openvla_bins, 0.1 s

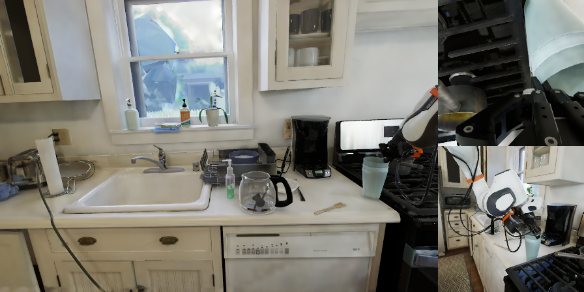R 689 59 871, 7 66 75, -97 -12 19, 4. Camera 453, -4 -97 -23

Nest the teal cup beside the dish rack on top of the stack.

128 128 128 128 128 128 0
